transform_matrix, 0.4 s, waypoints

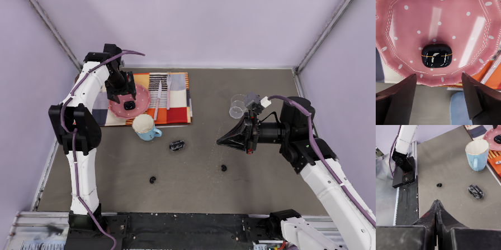R 225 -101 279, 8 99 -14, 93 -13 -35, 0. L 503 271 79, 23 1 -97, 23 -97 4, 68. Camera 12 -10 801, 45 1 -89, 1 -100 0
right matrix: 0.359 0.929 0.084 0.225 0.101 -0.128 0.987 -0.101 0.928 -0.346 -0.140 0.279; gripper: 0.000
left matrix: 0.946 0.227 0.232 0.503 0.231 -0.973 0.012 0.271 0.229 0.043 -0.973 0.079; gripper: 0.068

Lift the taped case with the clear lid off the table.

right matrix: 0.717 0.612 0.332 0.195 -0.083 -0.397 0.914 -0.114 0.692 -0.683 -0.234 0.224
left matrix: 0.946 -0.205 0.251 0.431 -0.197 -0.979 -0.059 0.206 0.257 0.007 -0.966 0.148; gripper: 0.058
